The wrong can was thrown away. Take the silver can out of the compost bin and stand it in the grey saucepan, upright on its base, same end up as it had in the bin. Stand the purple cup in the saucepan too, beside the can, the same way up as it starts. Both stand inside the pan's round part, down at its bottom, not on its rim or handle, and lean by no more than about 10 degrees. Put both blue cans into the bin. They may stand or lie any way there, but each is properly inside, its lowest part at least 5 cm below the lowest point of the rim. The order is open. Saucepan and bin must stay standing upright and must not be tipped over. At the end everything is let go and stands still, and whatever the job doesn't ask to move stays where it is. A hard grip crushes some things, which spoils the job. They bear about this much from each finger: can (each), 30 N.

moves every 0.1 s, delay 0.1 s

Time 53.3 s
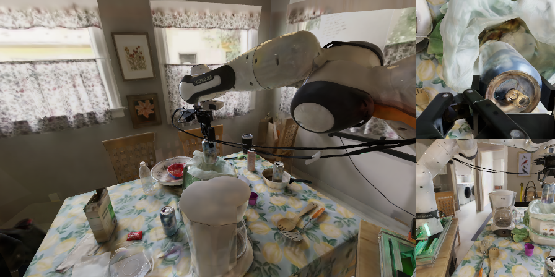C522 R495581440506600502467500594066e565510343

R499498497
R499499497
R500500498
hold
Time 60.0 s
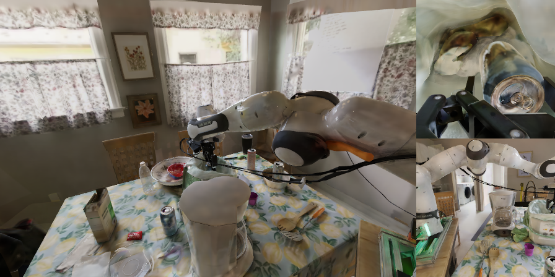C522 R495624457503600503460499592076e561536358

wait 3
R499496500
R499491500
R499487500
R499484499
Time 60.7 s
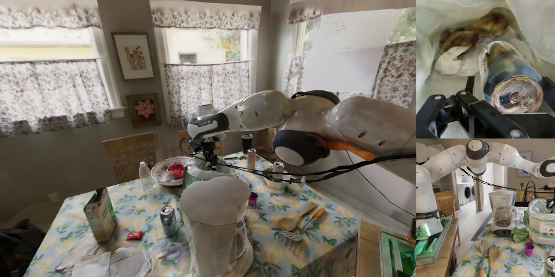C522 R495623457503600503460498592076e562535358

R500483498
R501483498
R500480498
R500477497
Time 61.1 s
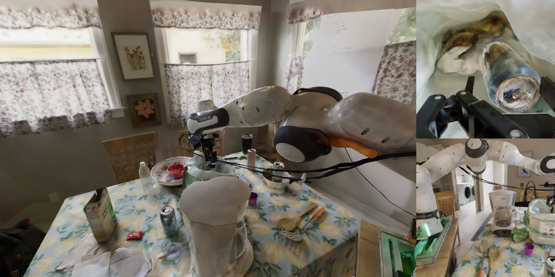C522 R494617457501600502460498592076e562532357

R497468494
R495460492
R488456485
R483456480
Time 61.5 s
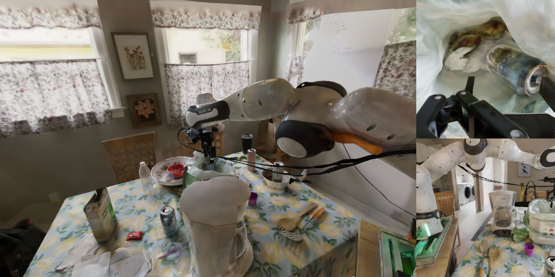C522 R492607454500600501460499591076e562528356

R478464474501499498500
R475473471
R475480470501499498500
R475488469
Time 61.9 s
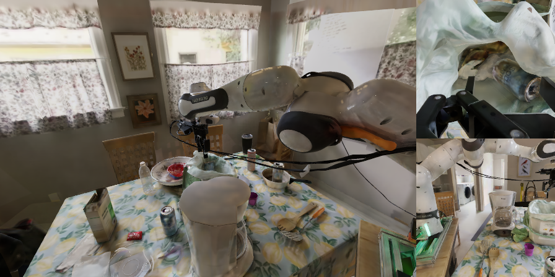C522 R485597445499600500458499591076e562524352

R476493468
R476497467501500497500
R484499477501500497500
R484503477501500497500
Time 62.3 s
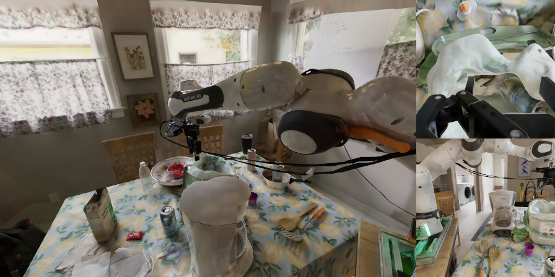C522 R476595434499600500457500590076e559523347

R483507476
R479510472
R484509478
R481512477
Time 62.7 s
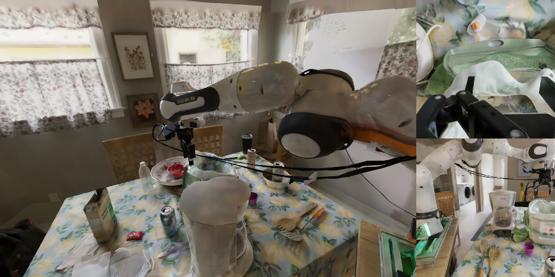C522 R469596424500600499457501590076e557522343

R479516478502500499500
R476519475
R479517483503500499500
R477520483504500499500
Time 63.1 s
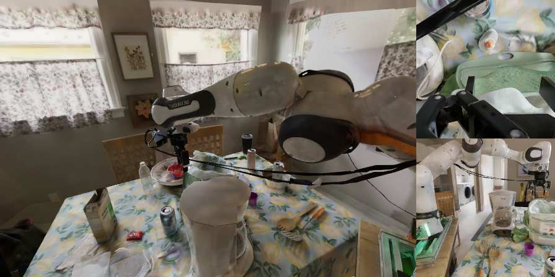C522 R464599415500600497456503590076e555523339

R475523482504500500500
R471526479504500500500
R476522486504500500500
R476525486504500500500
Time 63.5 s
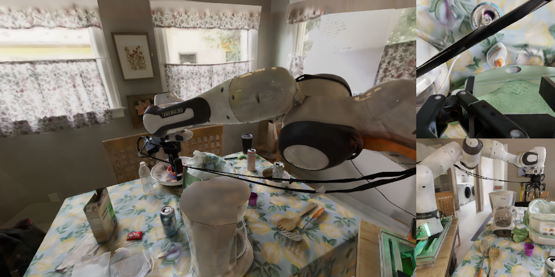C522 R458605406501600497455503589076e553525336

R475528486504500501500
R473530484504500501500
R476526489504500501500e493521502
R478527492504501501500e494522504
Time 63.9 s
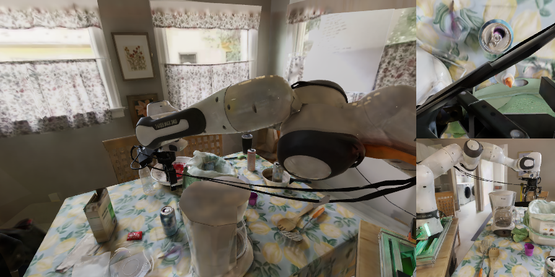C522 R453611399501600497455503589076e551528334

R481525497504501501500
R483523501504501501500
R485522504504500501500
R486519506504500501500
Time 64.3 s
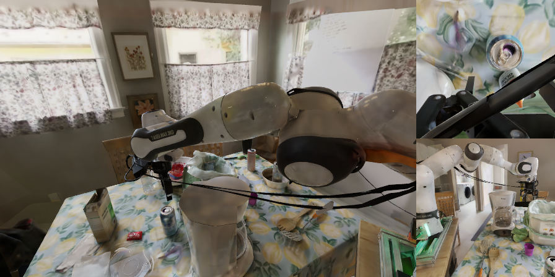C522 R450617395501600497455504589076e549530333

R487517508504500501500
R488515509504500501500
R488514510504501501500
R489514510504501501500
